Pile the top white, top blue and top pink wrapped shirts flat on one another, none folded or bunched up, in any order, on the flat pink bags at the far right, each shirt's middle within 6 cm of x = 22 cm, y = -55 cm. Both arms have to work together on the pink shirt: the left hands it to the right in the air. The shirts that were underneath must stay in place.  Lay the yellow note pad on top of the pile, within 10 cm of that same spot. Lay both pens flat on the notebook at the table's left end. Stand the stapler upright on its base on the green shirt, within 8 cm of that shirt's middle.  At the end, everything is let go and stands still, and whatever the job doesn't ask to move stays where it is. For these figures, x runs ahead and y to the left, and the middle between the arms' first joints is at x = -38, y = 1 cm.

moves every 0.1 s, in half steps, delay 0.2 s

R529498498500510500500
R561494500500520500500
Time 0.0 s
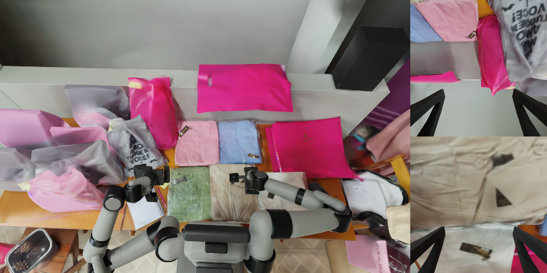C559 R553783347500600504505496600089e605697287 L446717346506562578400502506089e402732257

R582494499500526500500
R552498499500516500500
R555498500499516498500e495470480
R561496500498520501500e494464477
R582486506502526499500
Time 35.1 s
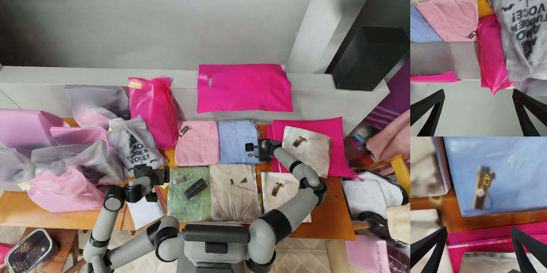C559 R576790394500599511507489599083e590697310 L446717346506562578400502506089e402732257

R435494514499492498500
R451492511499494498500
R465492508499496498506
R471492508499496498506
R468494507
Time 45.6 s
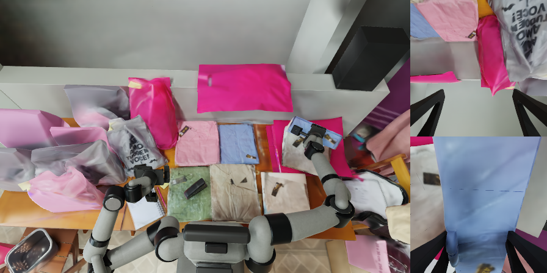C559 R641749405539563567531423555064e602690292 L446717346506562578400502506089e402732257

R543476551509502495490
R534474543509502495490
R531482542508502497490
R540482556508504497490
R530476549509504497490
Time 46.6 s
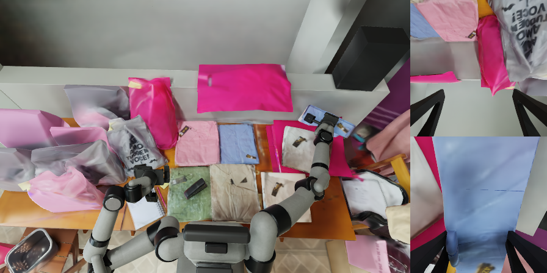C559 R662750422546558567532419549064e592706314 L446717346506562578400502506089e402732257

R486528496500500500490
R480522484499500503490
R483498470499502504490
R496482457499506503490e537456449
R508466474e536472456
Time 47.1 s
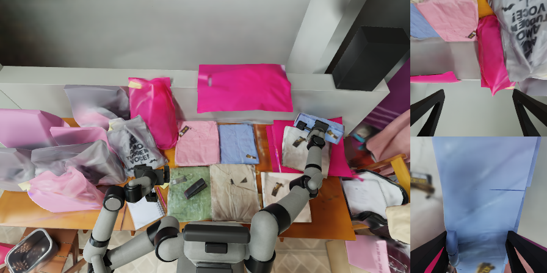C559 R653768418540566564535425557064e591709314 L446717346506562578400502506089e402732257

R499480473501502502490
R483506463495502504490
R488500470497502503490
R490494476497502503490
R486496471496502506490
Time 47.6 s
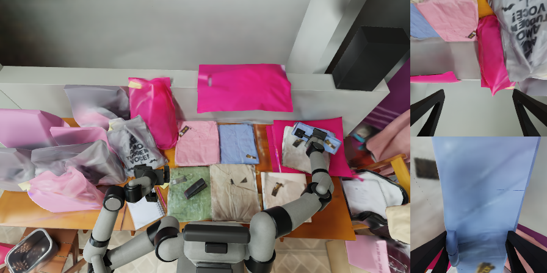C559 R649774407538573557539432562064e597704306 L446717346506562578400502506089e402732257

R487498475
R487502475497502503490
R484508467493502504490
R488504477495502504490
R488504477494502506490
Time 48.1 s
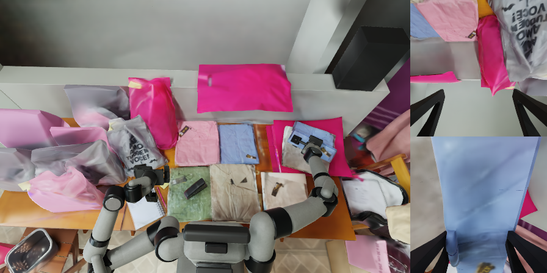C559 R643781398533580550543440568064e599702301 L446717346506562578400502506089e402732257

R483512470492502507490
R488510477493502504490
R488512479492502507490
R481522470486502509490
R484516478490502508490
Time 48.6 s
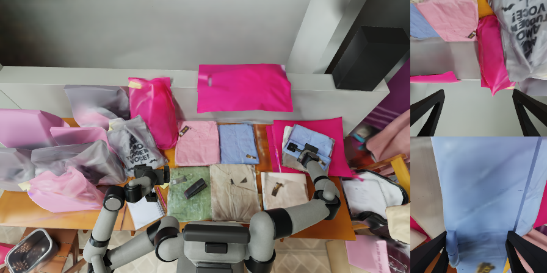C559 R639789391528586542546449573064e600701299 L446717346506562578400502506089e402732257

R484518478488502508490
R483520476487502511490
R487512486492500507490
R488512489490500508490
R489512491485500512490
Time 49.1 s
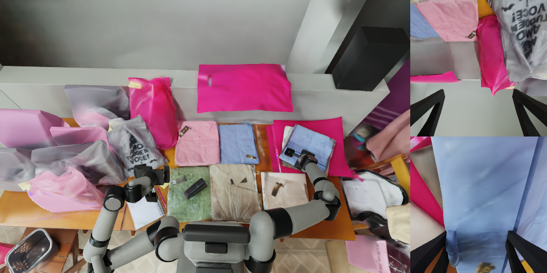C559 R634798382520594529551465579064e601702298 L446717346506562578400502506089e402732257

R489506499491500510490
R502496518
R510492528500500500490
R510488528
R507488525
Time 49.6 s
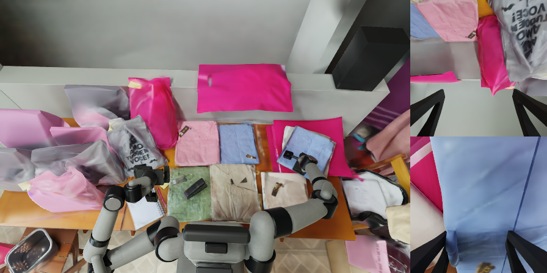C559 R632802379513597519554477581064e600704300 L446717346506562578400502506089e402732257

R507488525
R509486526
R507486525
R508486523
R508486523
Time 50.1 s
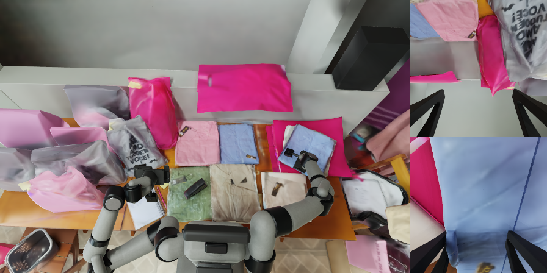C559 R634802383513597518554478581064e598706303 L446717346506562578400502506089e402732257

R506486523
R505486520
R501486516
R503484514
R501484515
